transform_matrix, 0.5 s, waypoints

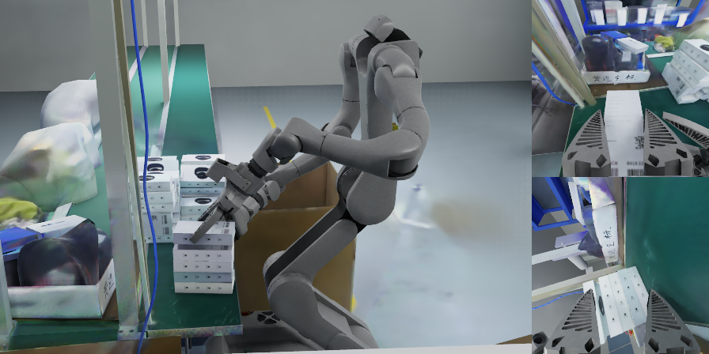R 533 180 82, 58 80 -16, -31 4 -95, 119. L 564 288 175, 66 -10 -74, -14 -99 1, 93. Camera 540 1843 896, -10 -93 -34, -99 11 0
right matrix: 0.751 -0.310 0.583 0.533 -0.603 0.039 0.797 0.180 -0.270 -0.950 -0.157 0.082; gripper: 0.119
left matrix: 0.736 -0.142 0.661 0.564 -0.100 -0.990 -0.101 0.288 0.669 0.008 -0.743 0.175; gripper: 0.093

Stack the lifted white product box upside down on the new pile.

right matrix: 0.747 -0.307 0.589 0.534 -0.607 0.045 0.793 0.180 -0.270 -0.951 -0.153 0.082; gripper: 0.120
left matrix: 0.735 -0.138 0.664 0.566 -0.097 -0.990 -0.098 0.290 0.671 0.008 -0.741 0.171; gripper: 0.053
